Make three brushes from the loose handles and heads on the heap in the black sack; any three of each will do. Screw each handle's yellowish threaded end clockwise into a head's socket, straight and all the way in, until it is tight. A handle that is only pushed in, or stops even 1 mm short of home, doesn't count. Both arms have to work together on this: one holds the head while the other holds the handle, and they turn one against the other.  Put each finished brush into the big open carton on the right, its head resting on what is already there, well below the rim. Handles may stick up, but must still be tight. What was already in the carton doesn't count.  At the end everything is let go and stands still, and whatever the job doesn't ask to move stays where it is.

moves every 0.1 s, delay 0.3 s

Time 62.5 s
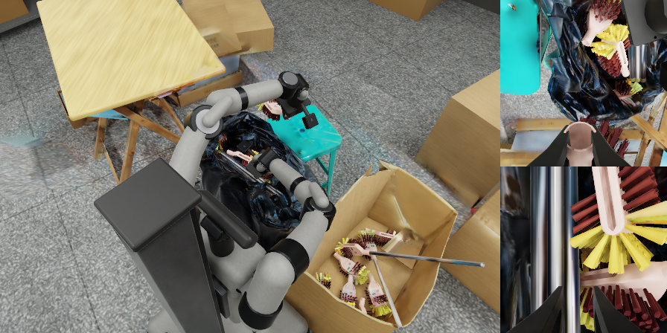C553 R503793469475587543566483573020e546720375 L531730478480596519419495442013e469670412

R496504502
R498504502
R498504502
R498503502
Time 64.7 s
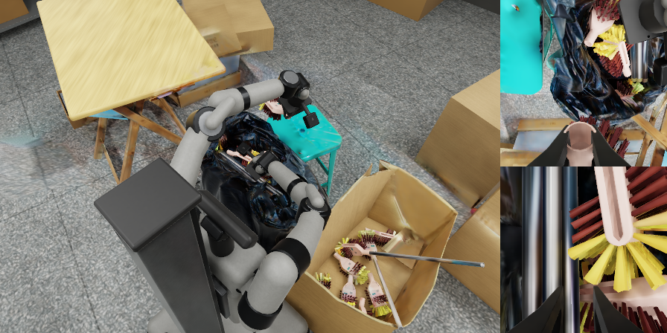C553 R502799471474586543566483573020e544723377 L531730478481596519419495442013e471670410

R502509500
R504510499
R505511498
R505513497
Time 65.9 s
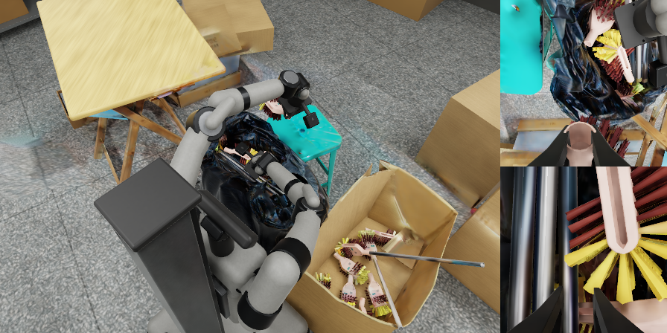C553 R500800474472585545565482574014e541725378 L531730478481596519419495442013e471670410

R510513490496502498500
R510513490496502498500
R510513491496502498500
R510513491496502498500
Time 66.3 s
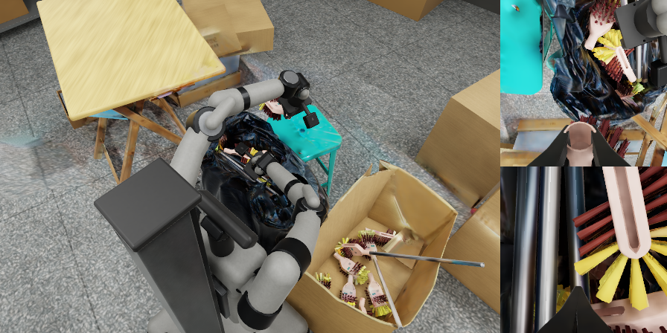C553 R499800474471584545565482574000e541725378 L531730478481596519419495442013e471670410

R510513491496502498500
R510513491496502498500
R511513491496502498500
R510513491496502498500
R510513491496502498500
R510513491496502498500
R510513491496502498500
R510513491496502498500
R510513491496502498500
R510513491496502498500
R510513491496502498500
R506500494496502498500
R502486497496502498500
R504487498496500500521
R503491500497497503521
R506497499497497503517
R511498500497498502500
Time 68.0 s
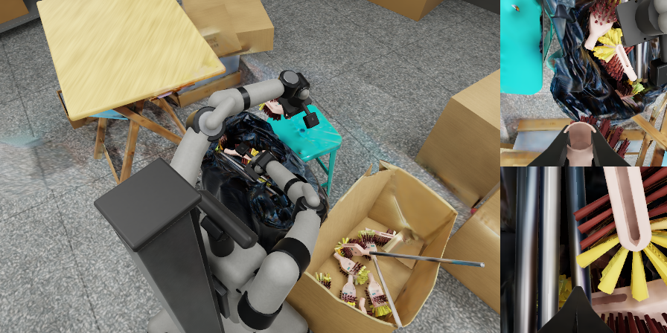C553 R500799472473587542565484574002e541724378 L531730478481596519419495442013e471670410

R510498502
R506497503
R503498502
R502498502
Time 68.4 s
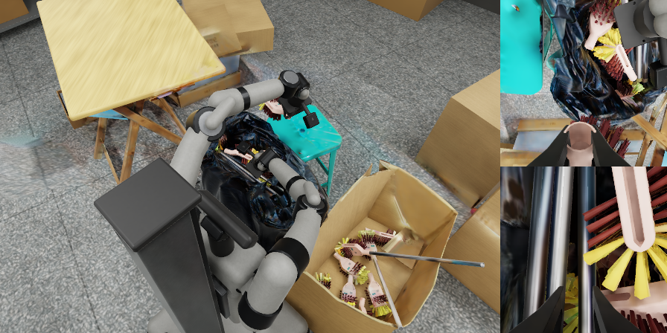C553 R501798471468587536562491578019e541722378 L531730478481596519419495442013e471670410

R503497502
R503497502
R502498502
R502500500
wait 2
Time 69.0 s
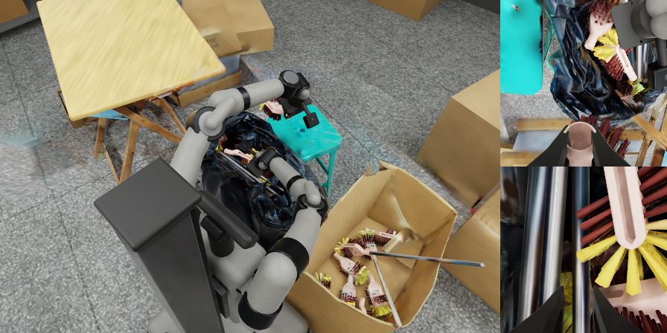C553 R501798472468587536562491578019e541721378 L531730478481596519419495442013e471670410

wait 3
R499502502
R498504504500499500500
R498506503
R493507500
R493509499
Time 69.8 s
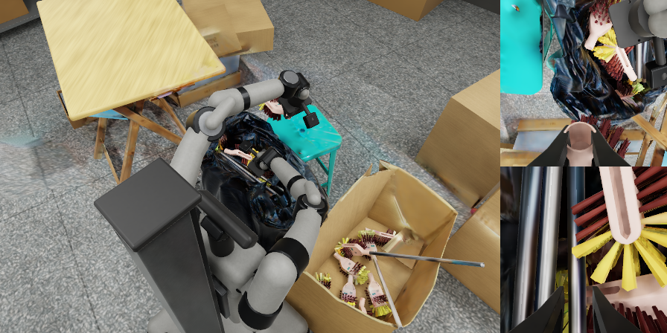C553 R503798472469588537563490577019e541721378 L531730478481596519419495442013e471670410

R495510499
R496511499
R496507499
R497508498
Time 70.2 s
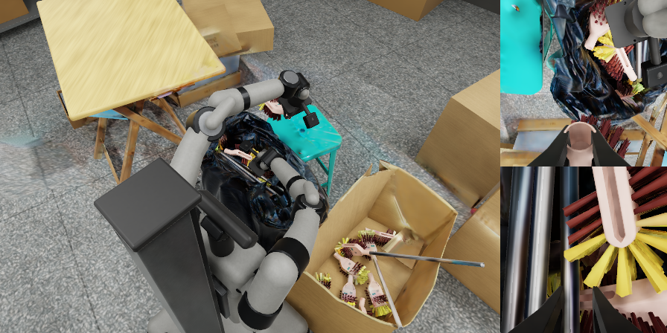C553 R503800473468587537562490577019e540722379 L531730478481596519419495442013e471670410

R498510497
R499512497
R499514496
R498514495
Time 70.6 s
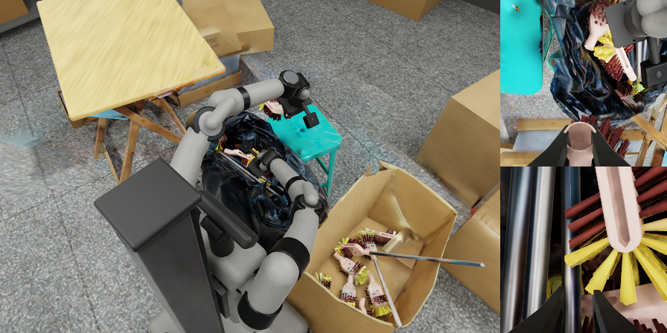C553 R502801474467587538562490578019e540723379 L531730478481596519419495442013e471670410

R500500500500500500500
R500500500
R498496499
R499498498
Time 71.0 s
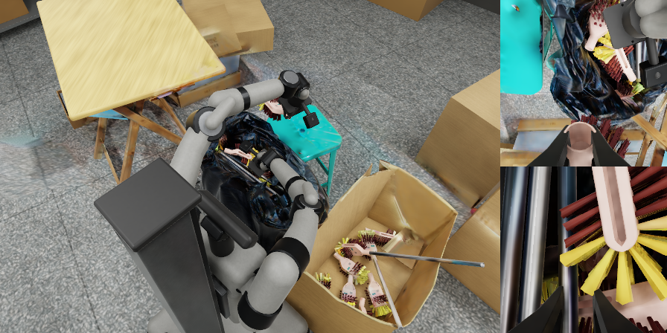C553 R503800475468586539562489578020e539723379 L531730478481596519419495442013e471670410

R499499499
hold
hold
hold
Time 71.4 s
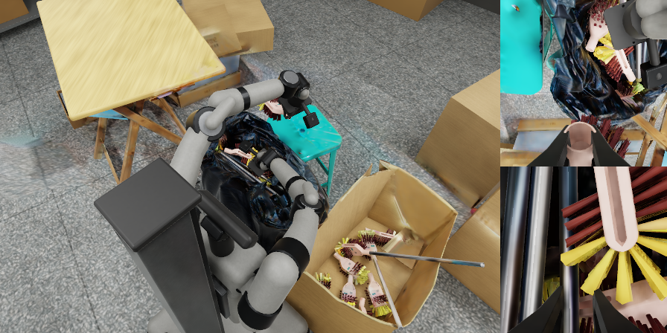C553 R502800475467586539562488578020e540723379 L531730478481596519419495442013e471670410

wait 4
R495493490495502505500
R491486481489503510500
R491489482491503509500
R496498488494502505500
R496503490496502503500
R495503491497501503500
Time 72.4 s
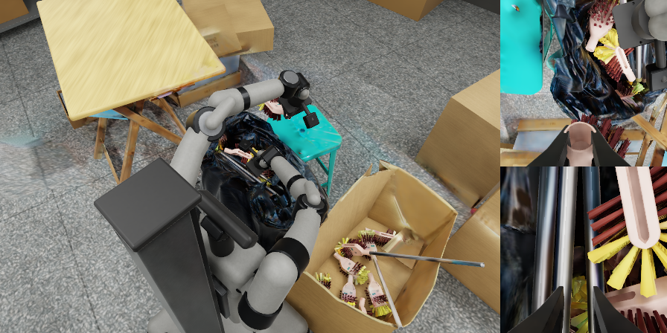C553 R499796470460586531565502576020e541721378 L531730478481596519419495442013e471670410

R495503493497501503500
R498503495498501502500
R498502495498501502500
R497501495498501502500
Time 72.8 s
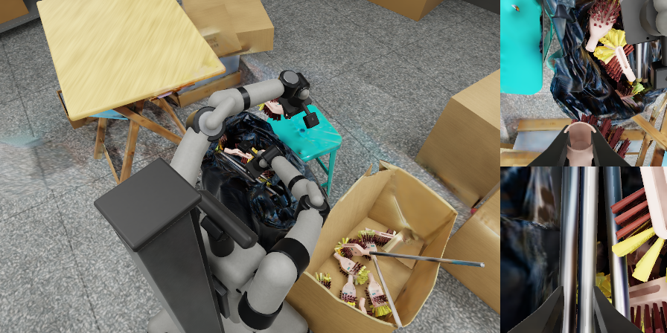C553 R497796466458586528566508575020e543721378 L531730478481596519419495442013e471670410

R497501495498501502500
R498501497
R499501498
R500501499
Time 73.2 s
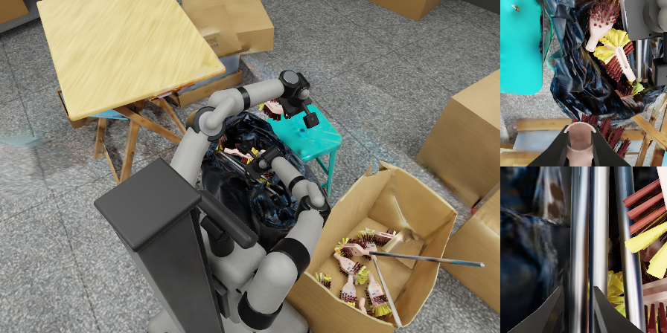C553 R496797464456586525566512574020e543722377 L531730478481596519419495442013e471670410

hold
hold
hold
hold
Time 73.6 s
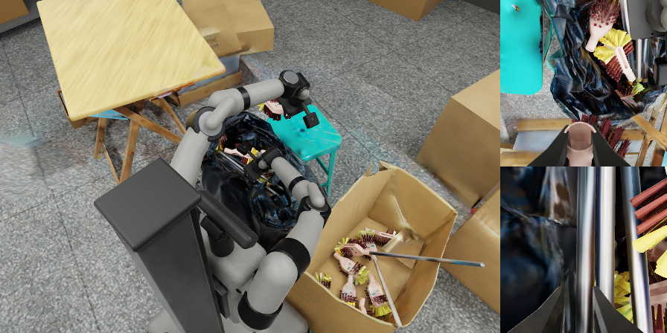C553 R495797464456586525566512574020e543722377 L531730478481596519419495442013e471670410

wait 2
R500504500500501501500
R500508500500502501500
R500510499
R500510499
R500508500
R499509498
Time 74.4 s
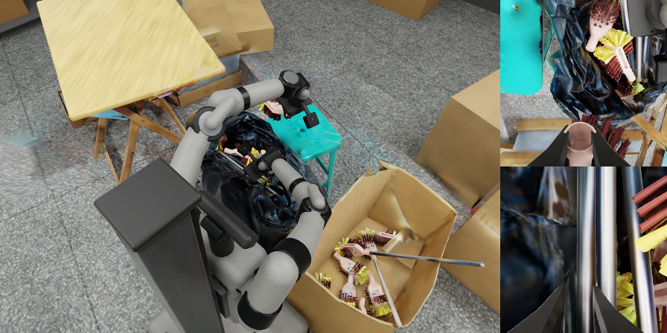C553 R495799463455586526567513573020e544724377 L531730478481596519419495442013e471670410

R498508496
R497506497
R498506498
R498507499
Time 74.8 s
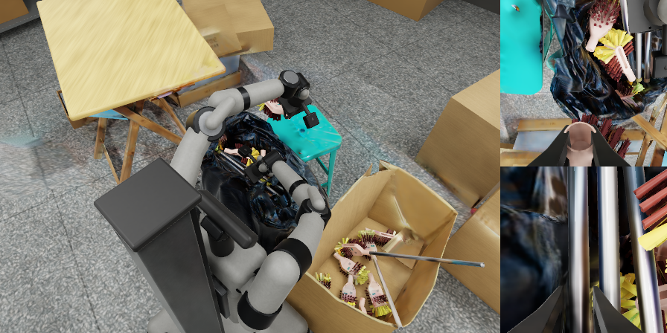C553 R495801463455585526568514572020e544725377 L531730478481596519419495442013e471670410

R499506500
R499505501
R499504500500499499480
R499503500500499499480
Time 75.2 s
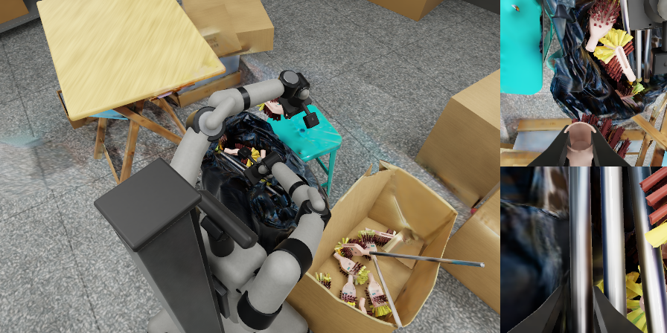C553 R495803463455585526568514572020e544726377 L531730478481596519419495442013e471670410

R498502499500499500486
R499502499500499500486
R499502499500499499486
R498502500
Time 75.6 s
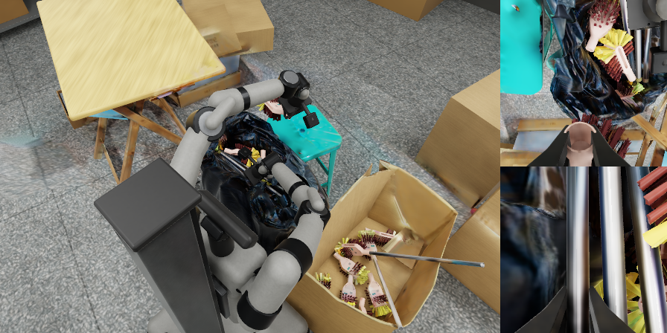C553 R495803463455585526568514572014e544727377 L531730478481596519419495442013e471670410

R499502499
R500502499
R501502499
R501502499
R501502499
R501502499
R501502499
R501502499
R501502499
R501502499
R501502499
R501502498
R506487494503500497490
R511472490506500495490
R518460488510501491490
R526458489514502487490
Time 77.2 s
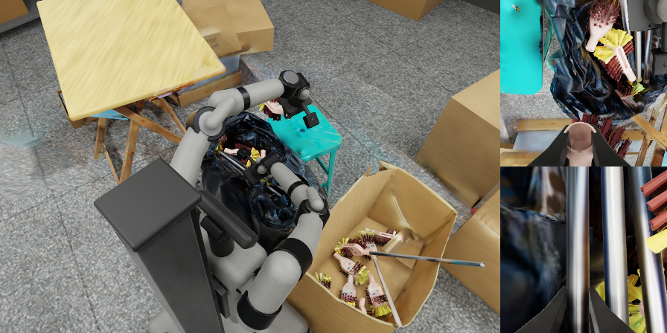C553 R494803463456586527568512573014e544726376 L531730478481596519419495442013e471670410

R526456488515501486490
R526456488515501486490
R527457488516501486490
R526457487516501486490
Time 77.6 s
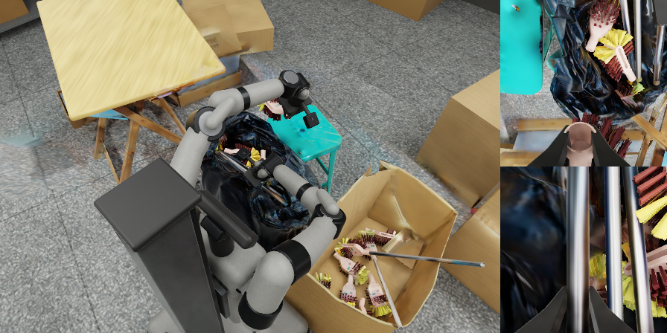C553 R500791456467586538567493574014e554720369 L531730478481596519419495442013e471670410

R528461488515502486490
R529463489515502486490
R528469490515502485490
R528472492514502484490
